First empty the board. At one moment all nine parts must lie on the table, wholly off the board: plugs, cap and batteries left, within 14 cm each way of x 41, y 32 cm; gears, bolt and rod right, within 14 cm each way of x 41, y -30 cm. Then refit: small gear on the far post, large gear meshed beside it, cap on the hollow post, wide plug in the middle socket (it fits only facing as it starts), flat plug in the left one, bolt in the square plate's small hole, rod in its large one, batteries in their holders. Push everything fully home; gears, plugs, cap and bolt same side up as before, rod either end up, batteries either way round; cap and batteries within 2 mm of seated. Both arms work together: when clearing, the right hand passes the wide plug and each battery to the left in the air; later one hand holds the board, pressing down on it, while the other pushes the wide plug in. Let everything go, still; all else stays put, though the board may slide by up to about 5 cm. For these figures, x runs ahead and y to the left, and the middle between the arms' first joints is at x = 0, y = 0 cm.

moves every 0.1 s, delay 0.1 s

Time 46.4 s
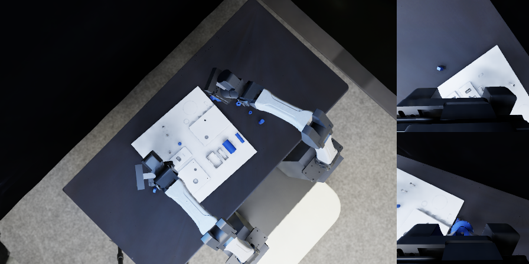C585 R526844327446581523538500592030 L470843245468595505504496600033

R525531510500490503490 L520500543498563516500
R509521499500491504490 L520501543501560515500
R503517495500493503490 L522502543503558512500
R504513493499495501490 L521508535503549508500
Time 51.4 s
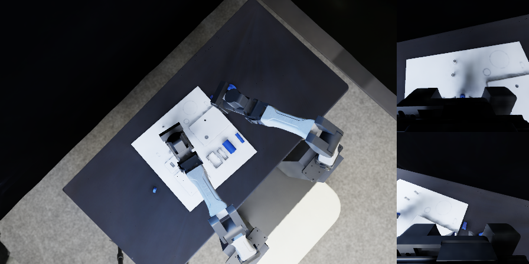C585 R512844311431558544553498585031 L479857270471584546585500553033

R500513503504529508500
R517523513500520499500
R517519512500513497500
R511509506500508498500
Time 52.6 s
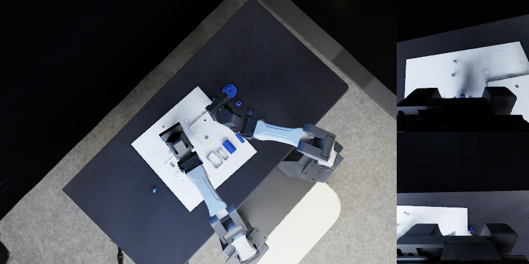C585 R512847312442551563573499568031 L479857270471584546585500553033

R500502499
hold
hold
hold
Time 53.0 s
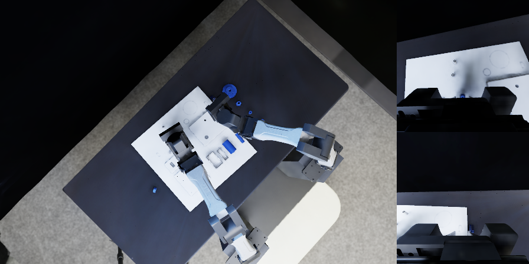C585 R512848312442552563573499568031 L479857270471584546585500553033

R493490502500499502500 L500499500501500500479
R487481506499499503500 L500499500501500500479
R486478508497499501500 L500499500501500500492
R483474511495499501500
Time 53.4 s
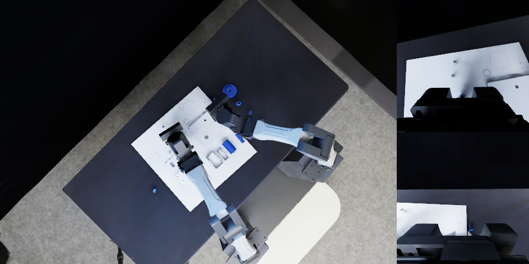C585 R513848312445556562573497568031 L479857270471583547585500553012

R485476512493499500500 L501500499500500500494
R487481512492499499500 L501500499500500499494
R488486510491499499500 L501500499500500499495
R488487509491499499500
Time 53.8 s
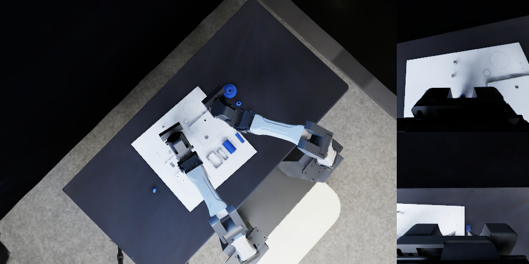C585 R513846315451566557574496567031 L479856271471583547585500553011

R490490508490499498500 L498488502502500501500
R493492508489499496500 L496477506503500502490
R495494507488499496500 L495462507504500503490
R495496507488500496500 L493447509506500504490
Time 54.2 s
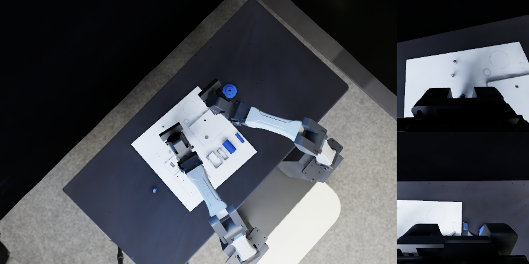C585 R516848316462579549574495567031 L479856270472585545585500553011

R495496507488500497500 L498451491504500502490
R495497507488500497500 L505460470500500500490
R493496507489500498500 L504469448499500499490
R490494508491500500500 L499481433
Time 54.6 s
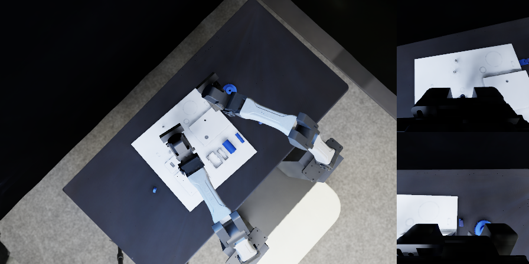C585 R520851318474589538575494566031 L482847264472585545585499553011

R487492506495499503500 L484488423
R487490504497499505500 L474488423502500502490
R488488502499499506500 L469486423504502503490
R489488503499499506500 L469486422504504504490
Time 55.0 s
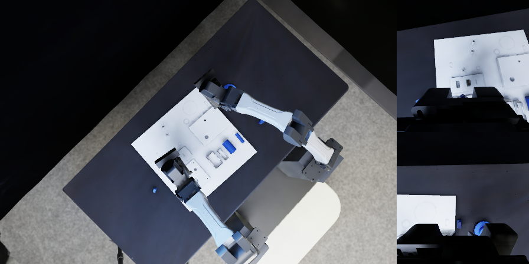C585 R519852319476591534575495566031 L477847241473586542582498557011

R490489503500499505500 L472497425504505503490
R490489504500499505500 L476508429503506503490
R492491504500500504500 L485519450503507503490
R496495503 L491525470502507503490
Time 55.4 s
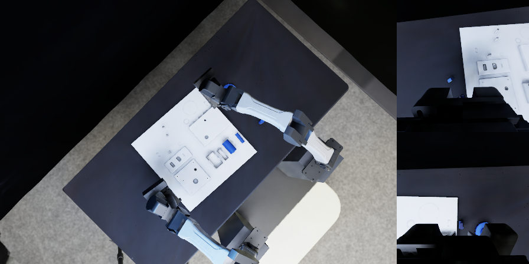C585 R517849319472590533574498567031 L466850213471585544581498559011

R499499501 L497520489502507503490
L501518496502505501490
L502515496501503499490
L503512494
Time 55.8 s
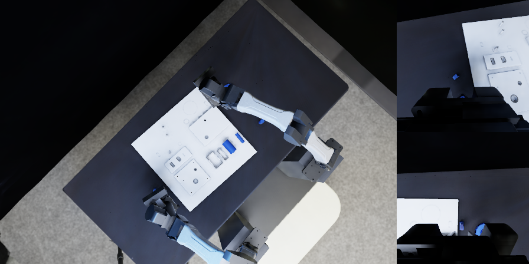C585 R516849319471590533574499567031 L465855212470583548584499555011

L502507494
L500505494
L500505494
L500505494
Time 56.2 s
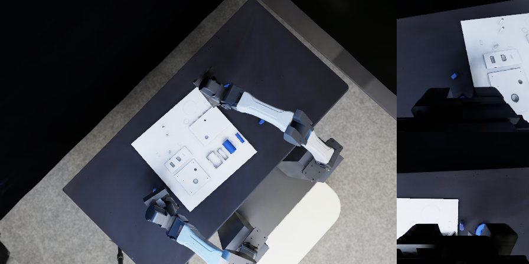C585 R516849319471590533575499567031 L465856212470583548584498554011

L501504495
L501503498
hold
hold
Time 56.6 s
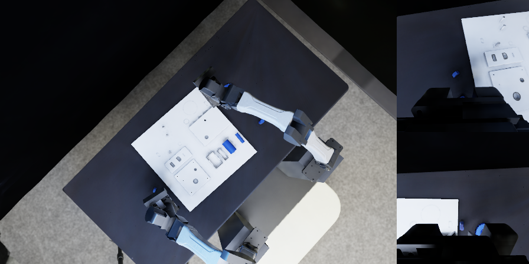C585 R516849319471590533575499567031 L465857211471583548584498554011

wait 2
R498506501 L500502500
R496513503 L500504500
R495516505 L500506499
R496515505 L501507499
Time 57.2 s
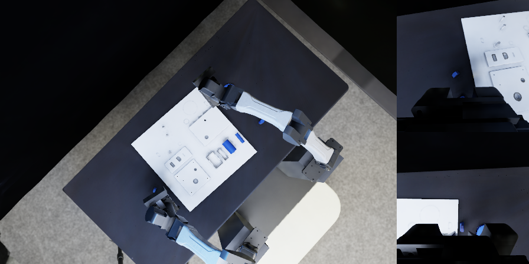C585 R516853320472590533575499567031 L465858211471583548584498554011

R497507505 L501505500
R497500504 L500502500
R498496504 L501502499499500499521
R498496504 L501502500499500499521
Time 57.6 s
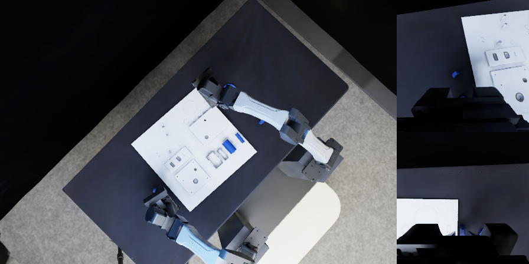C585 R516855320473591532575499567031 L465858211471583548584498554011

R498496504 L501502500499500499519
R498496504
R499497504
R499497503
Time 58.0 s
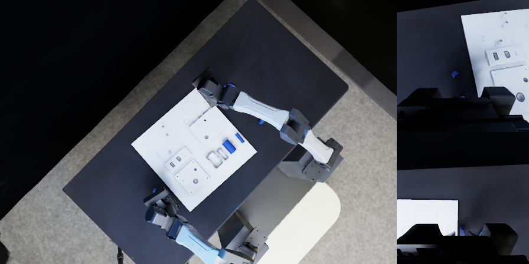C585 R515855321472590533575499566031 L465859210472583548584498554032

R500498501
L499498500
L499498500
L498498501
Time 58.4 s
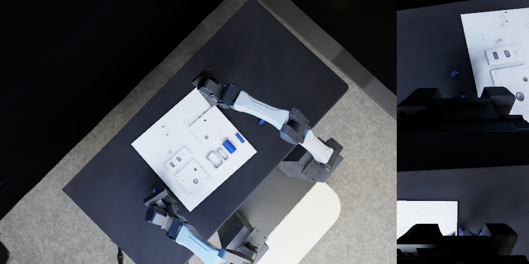C585 R515855321472590533575499566031 L466859210472583548584497554032

L498498501
L498498501
L498498501
L498498501
L498498501
L498498501
L498498501
L498498501
L498498501
L498498501
L498498500
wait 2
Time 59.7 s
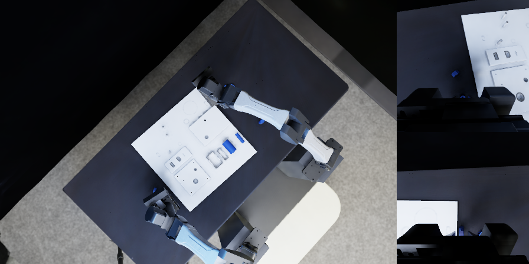C585 R515855321472590533575499566031 L465859210472583548584498554032

hold
R500499500500500500477
R500499500500500500477
R500499500500500500489
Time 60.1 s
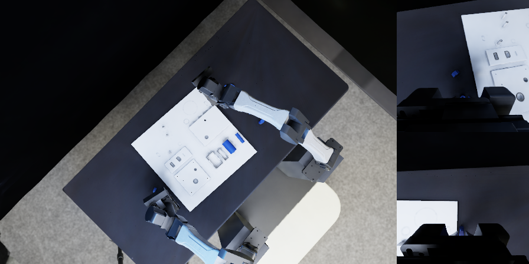C585 R515855321472590533575499566012 L465859210472583548584498554032

hold
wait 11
R497495501501500501500 L497493502501500502500
R495490502501500502500 L494485504502500503500
R495484502502500503500 L494477504502500504500
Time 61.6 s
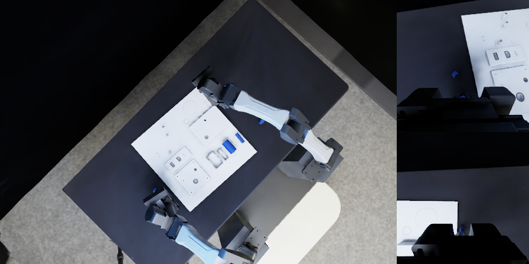C585 R515853321471590533575499566006 L465858210472583548584498554032

R496482502 L494470504502500504500
R499479500 L496464504502500504500
R497474500501500503500 L495458506503500505500
R500474497499500503500 L495457508504499504500
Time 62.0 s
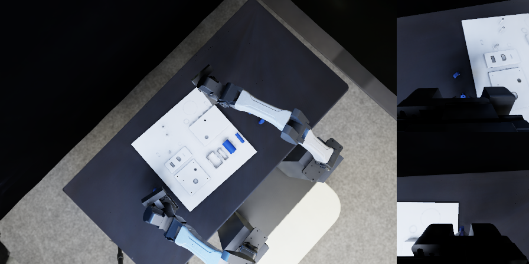C585 R514849322470589534575500566006 L464853211472584547584498554032

R505475493497499503500 L497458509505499503500
R505471489494499507500 L501462512508499498500
R506466485491499510500 L507464515510498493500
R510468480486500512500 L513467519515497488500
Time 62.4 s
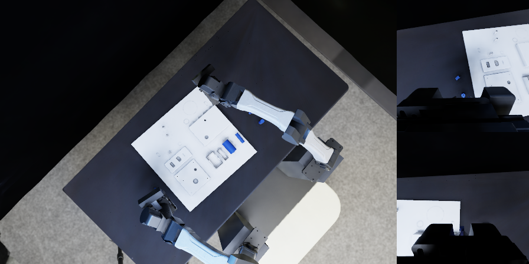C585 R515843319468590530574503568006 L464843212473583549584496555032

R512476476482500513500 L516470522518497484500
R511486470478500515500 L524476525520496478500
R509492464475500516500 L527480527522495474500
R506493457472500518500 L532486531524493469500
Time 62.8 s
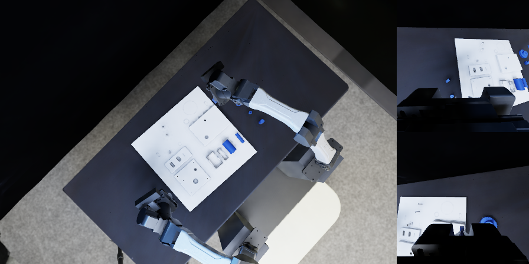C585 R518835313453587514571527565006 L470833219486577562579471554032

R503491453470500521500 L537490534526493465500
R499490449467499524500 L540492538527492462500
R498489447465499525500 L545495540528492459500
R496490445464499525500 L550500540527493455500
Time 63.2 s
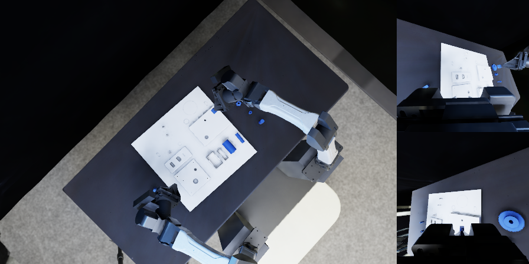C585 R515833302431572494557560555006 L475829231497559581564439547032

R496491444463498523500 L553500541526494453500
R496490445463498522500 L552497541524496453500
R495490446463497520500 L551498538522498451500
R495490448464496517500 L545499533518499452500
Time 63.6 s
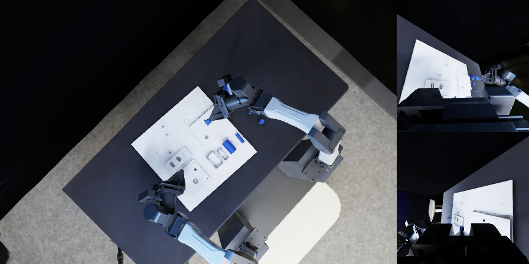C585 R509829290411539478529588537006 L483825247504527596546414522032

R494491449465495514500 L542502528514500451500
R495499456467495509500 L537504522509500455500
R495513463468495503500 L532504518506501459500
R495521471472496498500 L523508513502500467500
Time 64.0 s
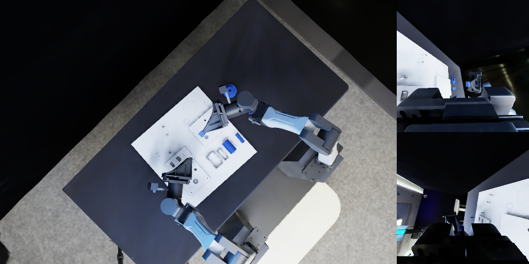C585 R504819278406505466499598520006 L493822257511503599520402501032

R495520477477497496500 L517511511499499474500
R496518483483498494500 L511512505497498481500
R495518488488500493500 L508511501497499487500
R497518493491500494500 L506511498497499491500
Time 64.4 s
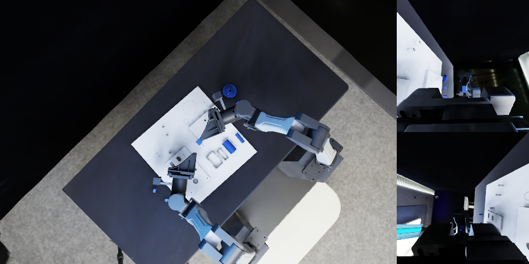C585 R502820272408499462498600504006 L496821260511500599504400499032

R498516497494501495500 L506512498497499493500
R499515499495502496500 L506512498497500494500
R499513499496502496500 L507512498497500494500
R499514499497502496500 L506510498498500495500
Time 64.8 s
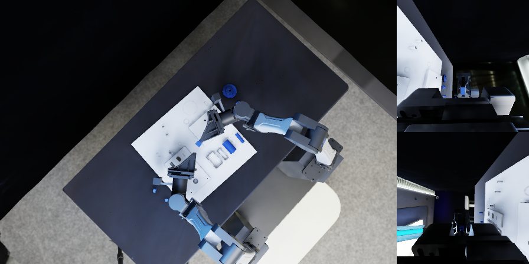C585 R501821271408499462498600502006 L496823260510501599500400501032

R499514499497501496500 L505507499499500497500
R500514499497501496500 L502503500
R501511499498501497500
R501506499
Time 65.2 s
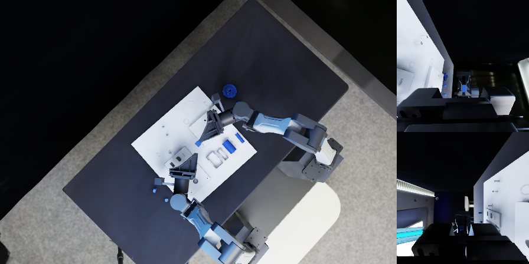C585 R501823271407501463501600500006 L497824259510502599497400502032

R501504499
R501503499
R501502499
R501501499
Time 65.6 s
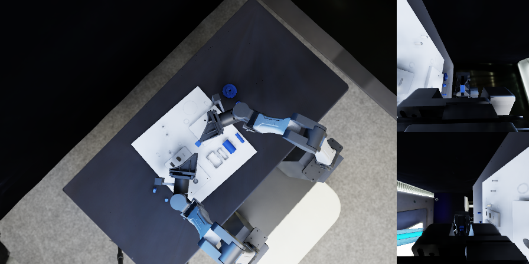C585 R501824271407502463502600499006 L497824259510502599497400502032

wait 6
L499500503
L498499506
L498499512
L497497516
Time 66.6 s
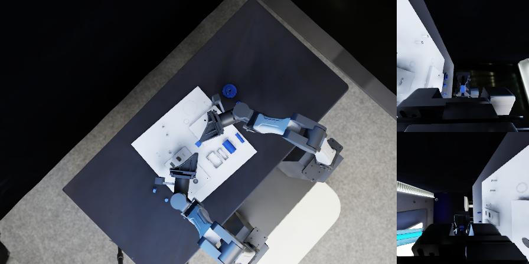C585 R501824271407502463502600499006 L498826260511502599496400503032

L497494519
L496492519502499503500
L496492517502499503500
L496493516
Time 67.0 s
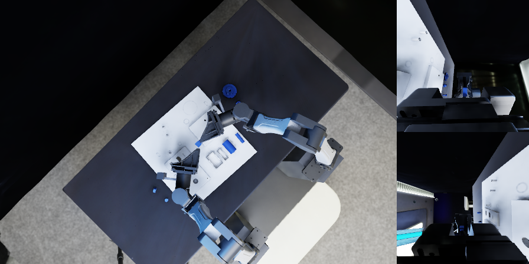C585 R501824271407502463502600499006 L499826264512503599496400503032

L495493512
L494492508
L493491506
L492492505
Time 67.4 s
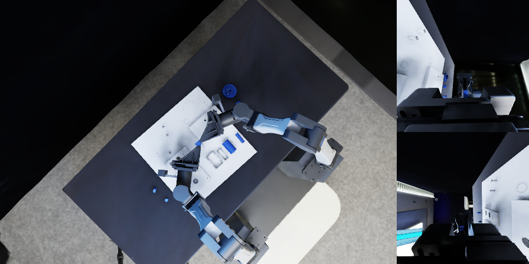C585 R501824271407502463502600499006 L500827266511503599496400503032

L493491505
L493491505
L495493503
L497496502
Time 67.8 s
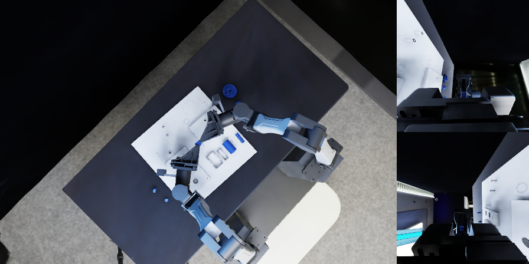C585 R501824271407502463502600499006 L499825268511502599497400502032

L498498500
L498499500
hold
hold
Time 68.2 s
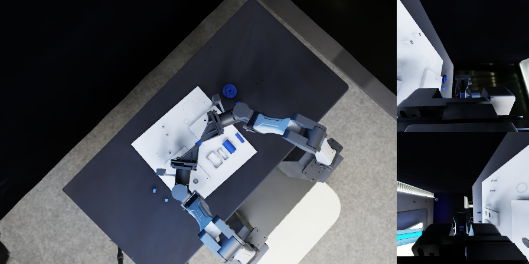C585 R501824271407502463502600499006 L498825268511502599498400502032

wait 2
L500499500500500499486
L500498501500500499486
L500498501500500500489
L500499501500500500494
hold
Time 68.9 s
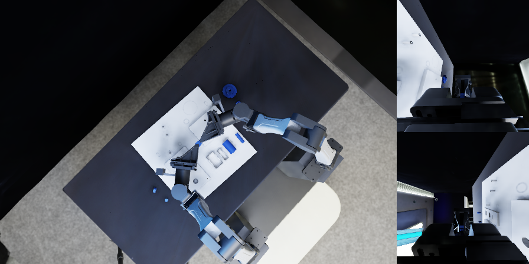C585 R501824271407502463502600499006 L498825268511502599498400502011

hold
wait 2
L500498500500500500495
L500498500500500500495
hold
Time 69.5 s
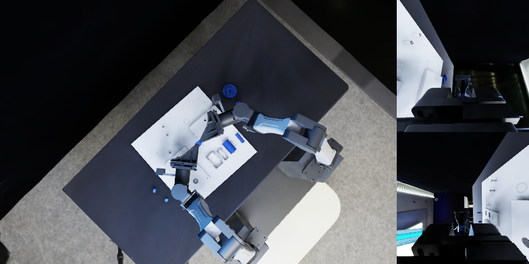C585 R501824271407502463502600499006 L498825268511502599497400502010

hold
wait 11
R500500500500500500518
R500500500500500500518
R500500500500500500508
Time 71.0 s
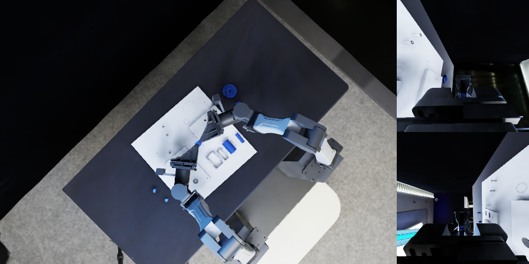C585 R501824271407502463502600499027 L498825268511502599497400503010

hold
hold
hold
hold
R503500500500500500523 L499500497
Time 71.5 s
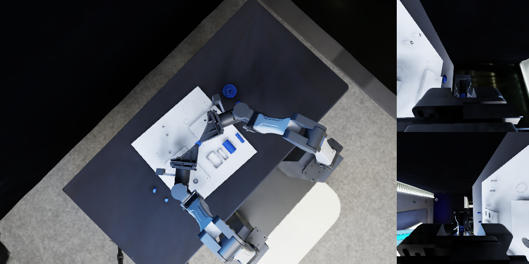C585 R501824271407502463502600499023 L498825268511502599497400502010

R506501500499500500523 L499501495
R511496501501500500511 L496496488500500501490
R515489502502501501500 L495491482500500503491
R519477502508502502500 L490485474498499506491
